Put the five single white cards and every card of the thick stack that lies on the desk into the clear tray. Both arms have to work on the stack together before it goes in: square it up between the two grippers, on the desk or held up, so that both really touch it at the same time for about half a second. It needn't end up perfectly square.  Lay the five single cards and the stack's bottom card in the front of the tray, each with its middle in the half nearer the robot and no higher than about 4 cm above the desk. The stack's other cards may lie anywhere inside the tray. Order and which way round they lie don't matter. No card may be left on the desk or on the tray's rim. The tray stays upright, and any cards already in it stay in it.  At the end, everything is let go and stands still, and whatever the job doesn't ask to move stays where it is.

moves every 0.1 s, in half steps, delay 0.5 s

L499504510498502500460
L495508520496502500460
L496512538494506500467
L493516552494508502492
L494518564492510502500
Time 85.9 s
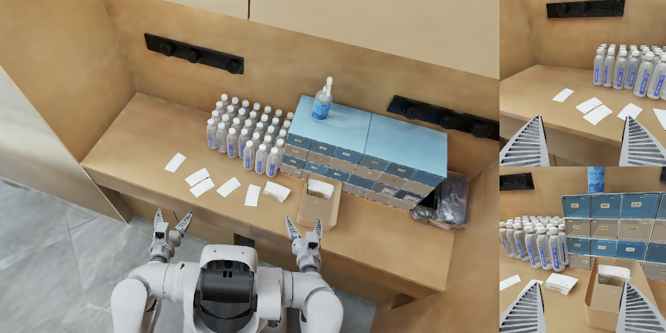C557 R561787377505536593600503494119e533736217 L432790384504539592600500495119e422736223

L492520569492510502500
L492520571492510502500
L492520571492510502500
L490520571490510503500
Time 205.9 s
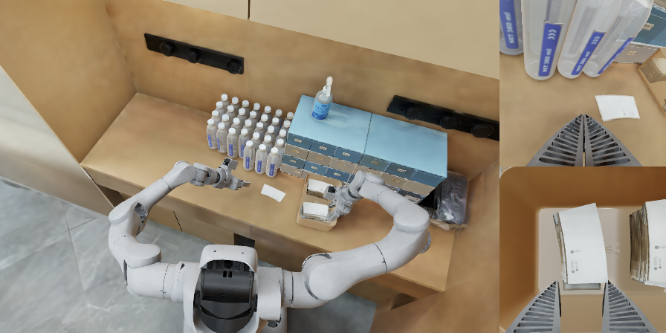C557 R601830400484599505530500596067e618704321 L508826436560575529574462445000e398738359

R494426508504502506500
R479438515506502508500
R461448524507504510500
R445468527505504514500
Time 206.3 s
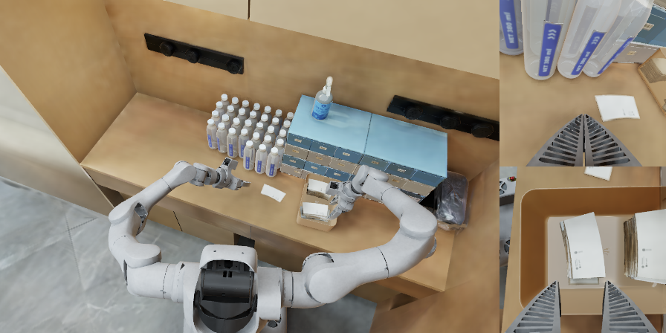C557 R601820399484599504530501596067e619701318 L508826436560575529574462445000e398738359

R440484530505504512500
R439500528505502512500
R437504526503502512500
R437508526503502512500
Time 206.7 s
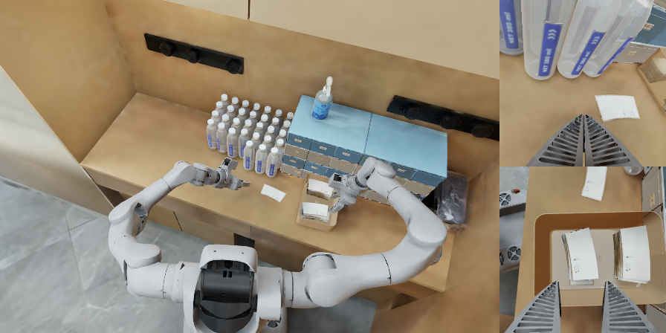C557 R598807401480598507531499595067e620699314 L508826436560575529574462445000e398738359

R439512526505502510500
R437518526505502512500
R435522524503502512500
R441532523503502512500
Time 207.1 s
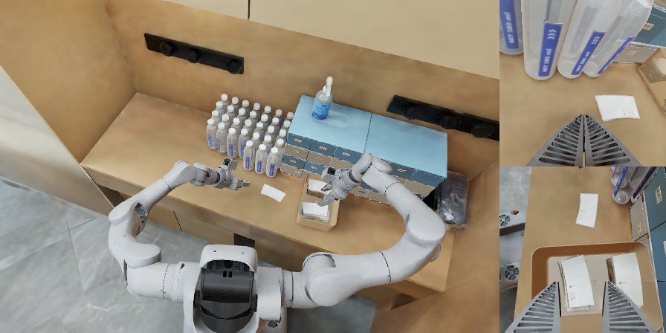C557 R586803408471595512534498594067e619698316 L508826436560575529574462445000e398738359

R443536523505502512500
R443542521505502512500
R445544521503502512500
R445544521503502512500
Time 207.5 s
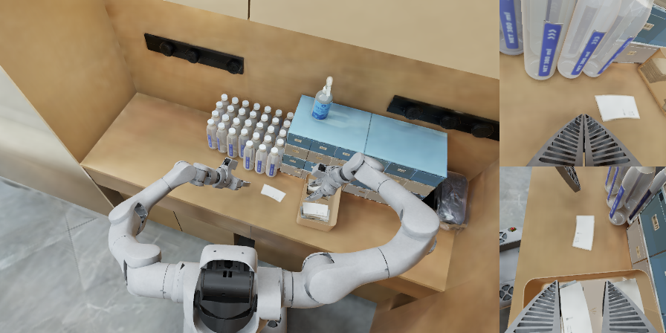C557 R573805414464592516537498593067e618699321 L508826436560575529574462445000e398738359

R445544521503502512500
R445544521505502512500
R445546521505502512500
R445546519503502512500
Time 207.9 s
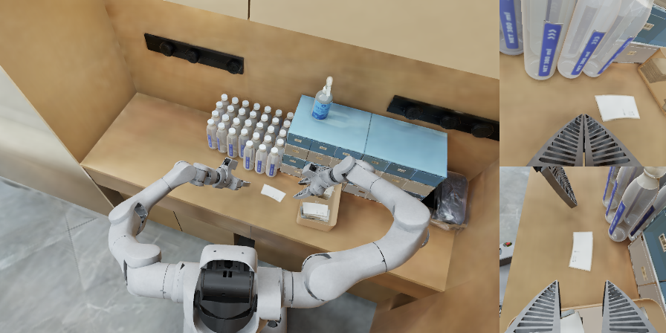C557 R561811420457588520539498592067e617702326 L508826436560575529574462445000e398738359

R449542519503502512500
R467530510502502508500e491534511
R474528505502502506500e492532506
R480532505500502504500
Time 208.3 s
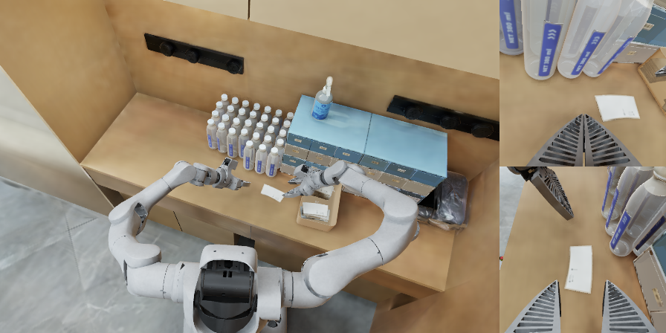C557 R551818425450583524541498591067e614707331 L508826436560575529574462445000e398738359

R480530505500500506500
R480520509
R486518505502500504500
R490512503
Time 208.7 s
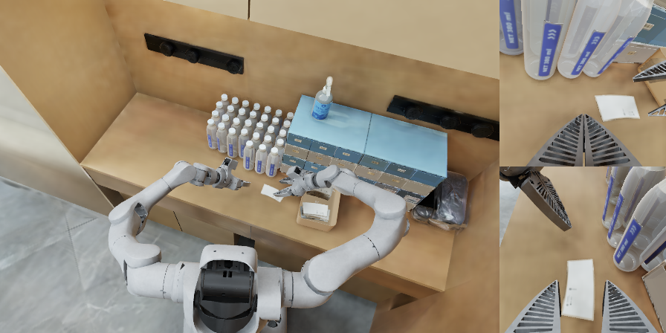C557 R542824429445579527543499590067e612713335 L508826436560575529574462445000e398738359

R496512500
R498510502502500504500
R498510504
R498512502
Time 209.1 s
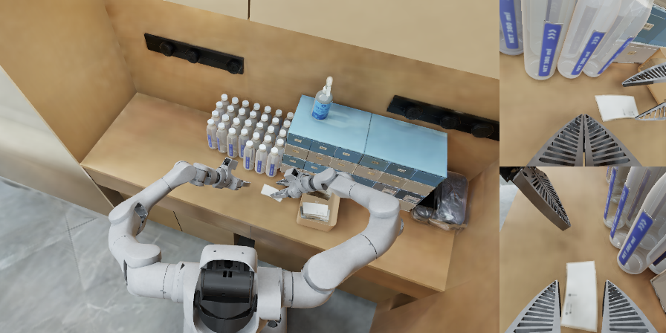C557 R538829430443577528544500590067e610717337 L508826436560575529574462445000e398738359

R496512500500500502500
R496506500
hold
R498498502
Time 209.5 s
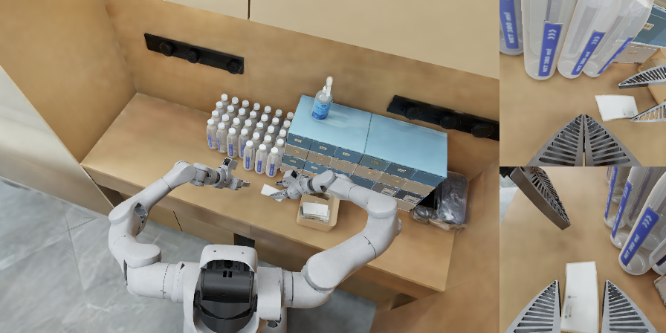C557 R538831431442576529544500590067e610719337 L508826436560575529574462445000e398738359

R498498502
hold
hold
hold
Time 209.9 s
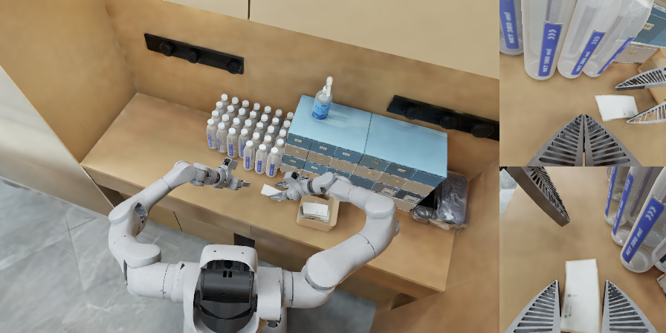C557 R538833431441575529544500590067e609720338 L508826436560575529574462445000e398738359

hold
R500504500
R500508500500502500500
R500512498
R500508498
R498504500
hold
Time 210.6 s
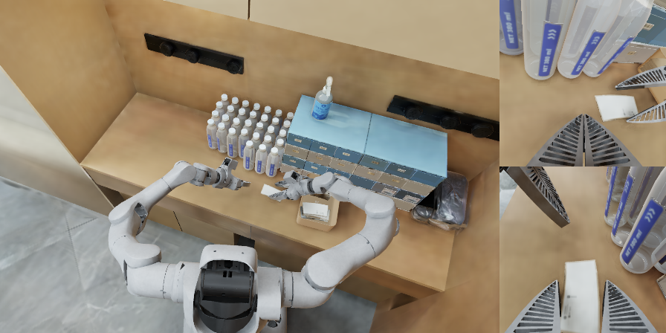C557 R537833431441575529544500590067e609721338 L508826436560575529574462445000e398738359

hold
hold
hold
R502500500
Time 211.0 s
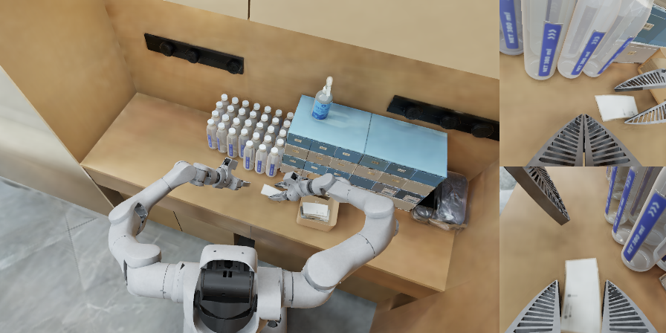C557 R537834431441575530545500589067e609721338 L508826436560575529574462445000e398738359

R502502500
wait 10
R500502500500502500482
R500502500500502500482
R500502498500500500492
hold
hold
hold
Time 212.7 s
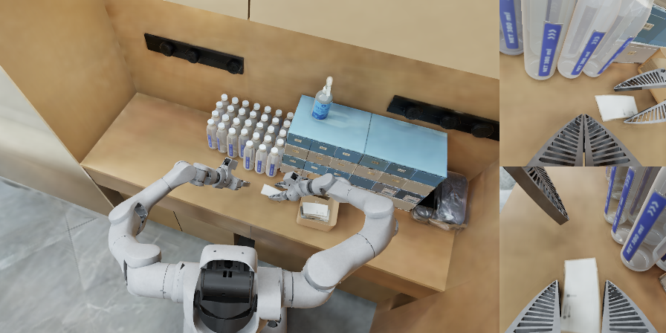C557 R537835431441575530545500589062e609721338 L508826436560575529574462445000e398738359

hold
hold
hold
hold
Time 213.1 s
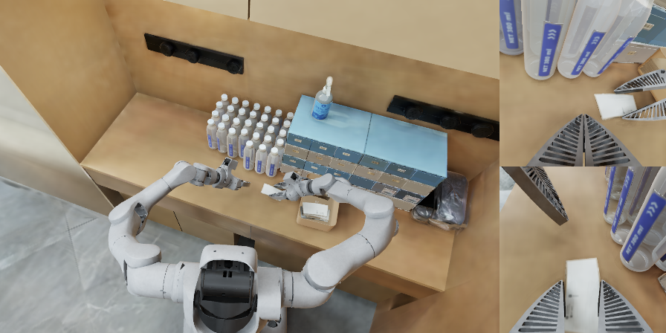C557 R537835431441575530545500589052e609721337 L508826436560575529574462445000e398738359

R500490498
R500480498
R508462494500496500500
R517450489
R531444484500496498500
R539444480500494498500
R543444479
R543444479500496500500
R543444479500494500500e520490457
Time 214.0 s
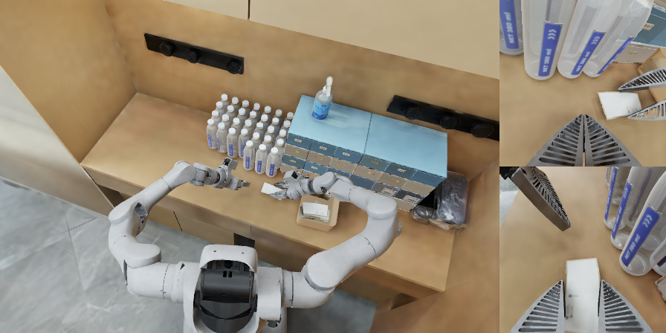C557 R538830430440575530544500590052e610719336 L508826436560575529574462445000e398738359

R545444479e518492459
R547450477500496500500
R549454473
R555460473502496500500
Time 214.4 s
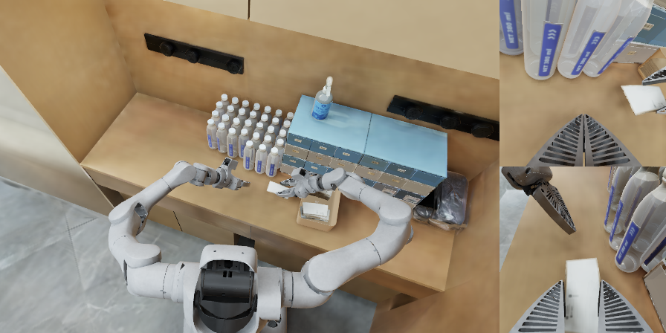C557 R544819426439575527541500591052e614714330 L508826436560575529574462445000e398738359

R556468471502494500500
R558478471
R562488468500496500500
R564494466500494500500
